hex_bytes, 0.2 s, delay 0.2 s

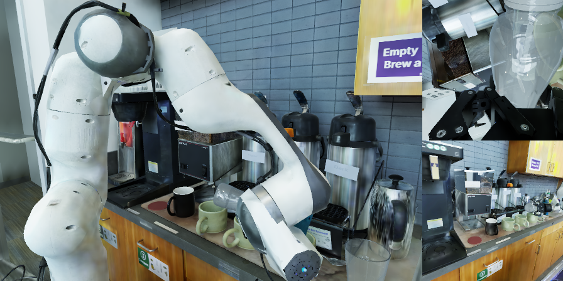R 100 334 754, -15 9 98, -32 94 -13, 58. Camera 498, 0 19 98, 100 2 0

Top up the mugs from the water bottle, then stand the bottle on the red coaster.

8007FA8007E88147CCC87
